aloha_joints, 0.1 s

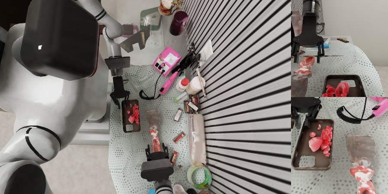R joints 16 92 -96 -68 -99 -86 76, 252 -206 21, -7 58 -81, 99 13 1, 57. L joints 11 -102 146 73 47 44 -43, 95 -27 18, 12 -93 -35, -99 -13 -1, 16. Camera 205 -138 759, 0 21 -98, 100 1 0
[0.184, -1.776, 2.547, 1.266, 0.813, 0.775, -0.742, 0.24, 0.273, 1.598, -1.679, -1.191, -1.719, -1.502, 1.335, 0.87]

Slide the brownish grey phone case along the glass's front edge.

[0.197, -1.723, 2.538, 1.304, 0.802, 0.795, -0.747, 0.24, 0.271, 1.571, -1.662, -1.220, -1.701, -1.530, 1.353, 0.88]
